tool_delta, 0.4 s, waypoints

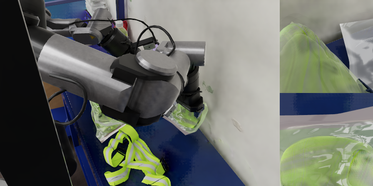R 165 696 691, 19 97 15, -64 1 77, 63. L 35 699 907, 68 73 3, 5 -1 -100, 66. Camera 789, 0 66 75, 100 0 0

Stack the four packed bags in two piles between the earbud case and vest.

R497500498500499500459 L507500495500500501460
